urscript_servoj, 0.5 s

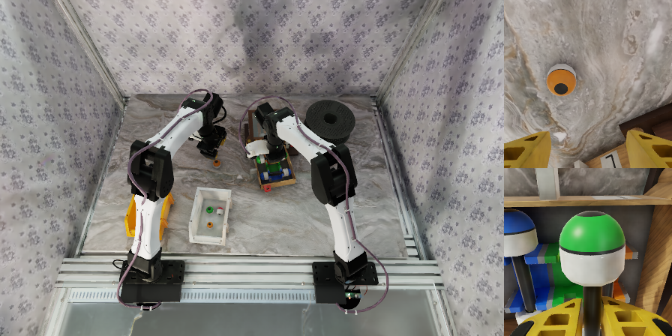R joints 29 128 110 -66 1 -73, 399 -84 77, 9 2 -100, 97 21 9, 10. L joints -23 127 111 -67 8 -88, 419 120 91, 6 -16 -99, 92 -38 11, 48. Camera -138 -15 952, 49 1 -87, 1 -100 0
servoj([0.5123, 2.2374, 1.9170, -1.1601, 0.0224, -1.2805]) # right
rq_move(228) # right
servoj([-0.3951, 2.2139, 1.9291, -1.1688, 0.1384, -1.5400]) # left
rq_move(124) # left

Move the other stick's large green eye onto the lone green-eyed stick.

servoj([0.5116, 2.2603, 1.8999, -1.2081, 0.0072, -1.2794]) # right
rq_move(255) # right
servoj([-0.3993, 2.2763, 1.9223, -1.2160, 0.1046, -1.5486]) # left
rq_move(122) # left
